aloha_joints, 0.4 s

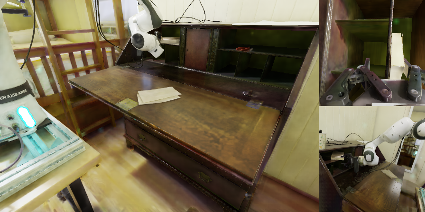R joints 2 41 -4 -95 151 139 -68, 841 39 128, 93 31 -18, 17 7 98, 66. Camera -55 -653 285, 68 54 -49, 62 -79 -2
[0.042, 0.724, -0.067, -1.665, 2.634, 2.423, -1.187, 0.74]

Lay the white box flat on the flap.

[0.010, 0.676, -0.057, -1.770, 2.620, 2.285, -1.206, 0.75]
